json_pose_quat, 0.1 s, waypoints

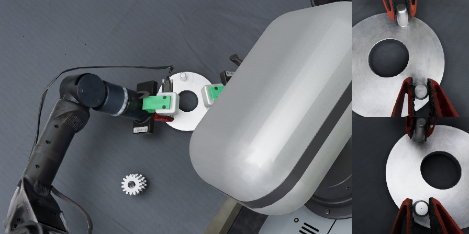R 226 -95 29, 46 48 -74, 72 -69 0, 14. L 296 -27 26, -57 -35 -74, -52 85 0, 14. Camera 170 125 958, 11 -16 -98, -82 -57 0
{"right": {"position": [0.226, -0.095, 0.029], "rotation": [0.141, -0.859, -0.366, -0.329], "gripper": 0.014}, "left": {"position": [0.296, -0.027, 0.026], "rotation": [0.346, 0.252, -0.898, 0.098], "gripper": 0.014}}

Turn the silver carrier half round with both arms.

{"right": {"position": [0.228, -0.100, 0.034], "rotation": [0.155, -0.844, -0.400, -0.321], "gripper": 0.000}, "left": {"position": [0.291, -0.026, 0.030], "rotation": [0.342, 0.290, -0.886, 0.113], "gripper": 0.000}}
